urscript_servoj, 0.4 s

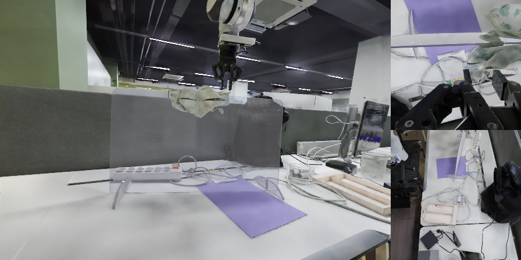R joints -3 27 -6 -66 6 85 8, 653 -67 441, -14 6 -99, 29 96 2, 34. Camera 53 327 330, 91 -40 -12, -39 -92 5
servoj([-0.0518, 0.4783, -0.1059, -1.1462, 0.0983, 1.4867, 0.1329])
rq_move(156)

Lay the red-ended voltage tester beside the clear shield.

servoj([-0.0504, 0.4698, -0.1057, -1.1602, 0.0974, 1.4919, 0.1337])
